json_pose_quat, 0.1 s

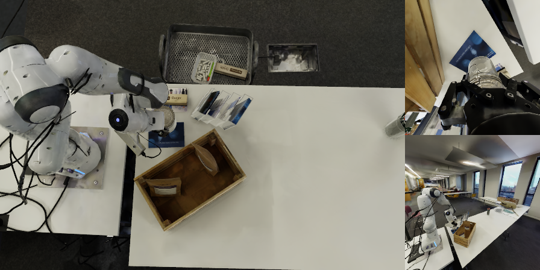R 298 138 82, 25 27 -93, -72 69 0, 85. Camera 485 -289 1517, -1 26 -97, 100 4 0
{"arm": {"position": [0.298, 0.138, 0.082], "rotation": [0.172, -0.386, 0.903, 0.074], "gripper": 0.085}}

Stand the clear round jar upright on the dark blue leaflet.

{"arm": {"position": [0.297, 0.130, 0.074], "rotation": [0.160, -0.393, 0.903, 0.068], "gripper": 0.073}}
